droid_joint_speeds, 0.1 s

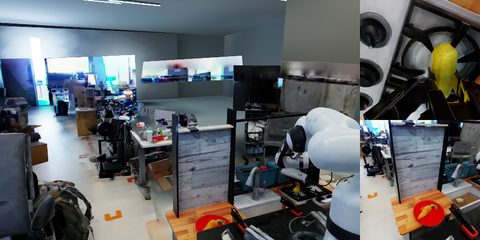R joints -28 85 -15 -53 11 149 30, 616 -489 52, 10 -24 -97, 92 40 0, 27. Camera -351 598 763, 93 -30 -22, -31 -95 0

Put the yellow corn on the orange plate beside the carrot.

[0.07, -0.23, -0.01, -0.35, 0.02, 0.10, -0.02, 1.00]
